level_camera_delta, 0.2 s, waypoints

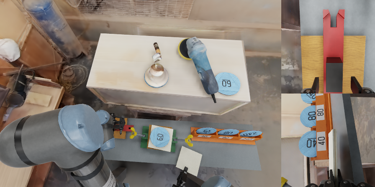R 256 1074 -124, 49 11 87, -5 99 -9, 7. L -217 1015 146, 0 100 0, -6 0 -100, 55. Camera 1770, -3 94 35, 100 3 0

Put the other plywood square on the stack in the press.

R499497499500500500493 L500500500500500500501
